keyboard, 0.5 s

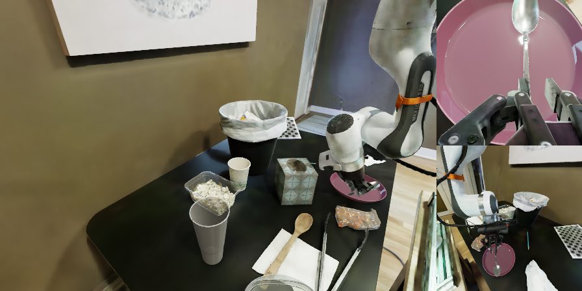R 499 526 619, 48 86 18, 34 1 -94, 26. Camera 553, -1 46 89, 100 3 0

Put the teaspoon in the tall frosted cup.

> x3
